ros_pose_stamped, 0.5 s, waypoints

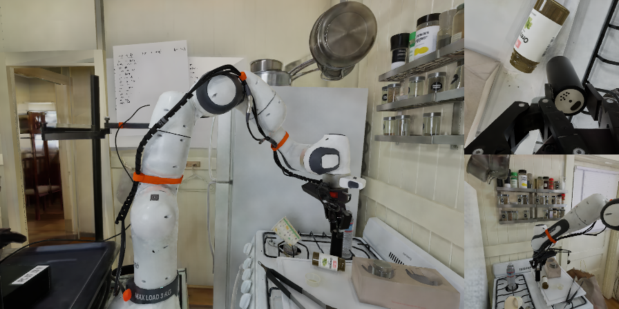R 604 63 178, 9 -1 -100, 11 99 0, 37. Camera 64 -611 522, 22 97 -10, 98 -22 3
pose: {position: {x: 0.6044, y: 0.0633, z: 0.1777}, orientation: {x: 0.055, y: 0.997, z: -0.003, w: 0.047}}
gripper: {position: 0.0375}

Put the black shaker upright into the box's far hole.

pose: {position: {x: 0.6351, y: -0.0153, z: 0.2526}, orientation: {x: 0.051, y: 0.998, z: -0.003, w: 0.041}}
gripper: {position: 0.0004}
